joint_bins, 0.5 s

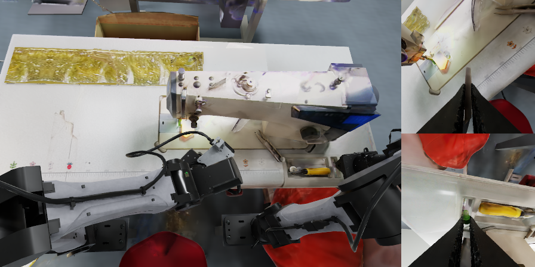R joints -65 98 57 -43 -14 108, 170 -489 26, 26 1 -96, -14 99 -2, 13. L joints -72 90 51 -27 -27 -21, 174 -68 68, 54 -20 -82, -65 -72 -24, 12. Camera -2 -2 723, 36 -9 -93, -4 -100 9

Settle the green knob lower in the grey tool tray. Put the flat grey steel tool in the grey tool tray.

128 128 128 128 128 128 0 126 145 146 131 138 148 0
